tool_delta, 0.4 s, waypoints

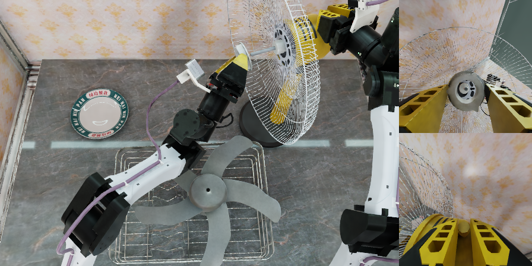R 270 571 563, -48 16 86, 88 0 48, 17. L 91 646 498, 48 -47 74, 9 -81 -57, 58. Camera 1029, 1 90 44, 100 -1 0

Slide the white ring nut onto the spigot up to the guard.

R497500501500498501483 L492497505501499500460
